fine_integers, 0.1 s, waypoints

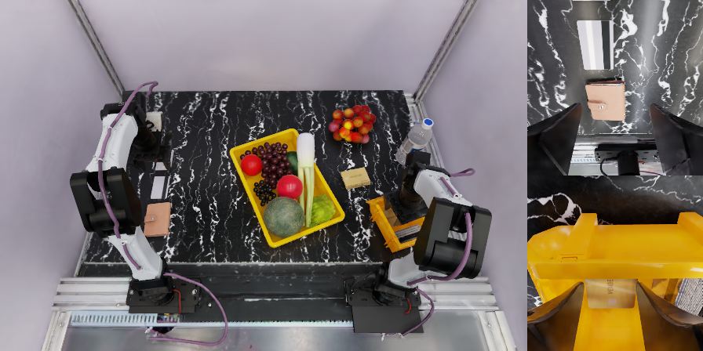R 224 -377 37, 4 -23 -97, -95 -31 3, 53. L 341 350 140, 18 -1 -98, 1 -100 1, 71. Camera -172 14 963, 50 1 -86, 0 -100 -1
22355,-37707,3729,24050,-17373,2585,5296,34134,35001,13958,31163,163,2813,7140

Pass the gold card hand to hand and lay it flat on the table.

22952,-37848,5145,24178,-17503,2917,4674,34090,34948,14008,31144,-75,2809,7176
